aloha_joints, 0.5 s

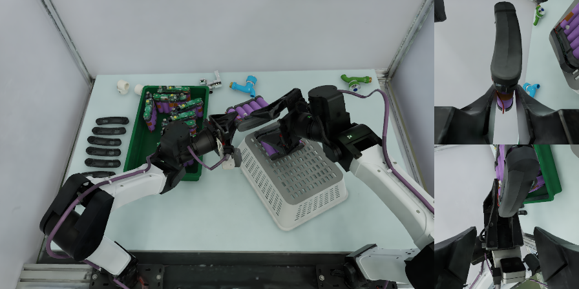R joints 26 73 67 -25 -17 81, 308 -63 291, 61 61 -50, -36 -35 -87, 72. L joints -34 89 44 43 28 68, 360 4 246, 47 -88 -2, -35 -17 -92, 22. Camera -177 4 963, 54 6 -84, 2 -100 -6
[-0.593, 1.548, 0.770, 0.749, 0.489, 1.186, 0.25, 0.449, 1.282, 1.170, -0.440, -0.289, 1.418, 0.83]

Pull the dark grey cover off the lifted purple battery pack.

[-0.593, 1.549, 0.770, 0.749, 0.489, 1.186, 0.00, 0.396, 1.312, 0.921, 0.045, -0.517, 1.623, 0.83]
